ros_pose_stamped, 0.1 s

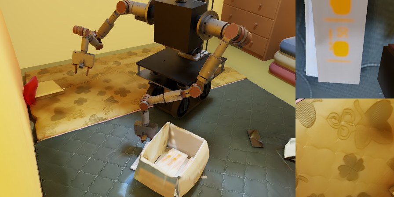R 460 -452 359, 30 -1 -96, 61 -77 20, 72. L 433 144 56, -2 6 -100, 36 -93 -7, 54. Camera 1320 938 1210, -62 -55 -56, -66 75 0
right_pose: {position: {x: 0.4598, y: -0.4516, z: 0.3594}, orientation: {x: 0.929, y: 0.337, z: 0.139, w: 0.056}}
right_gripper: {position: 0.0720}
left_pose: {position: {x: 0.4329, y: 0.1435, z: 0.0558}, orientation: {x: -0.982, y: -0.184, z: 0.005, w: 0.033}}
left_gripper: {position: 0.0543}

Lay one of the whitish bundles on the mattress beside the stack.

right_pose: {position: {x: 0.4601, y: -0.4516, z: 0.3594}, orientation: {x: 0.929, y: 0.337, z: 0.139, w: 0.056}}
right_gripper: {position: 0.0714}
left_pose: {position: {x: 0.4312, y: 0.1456, z: 0.0745}, orientation: {x: -0.983, y: -0.180, z: 0.006, w: 0.034}}
left_gripper: {position: 0.0720}
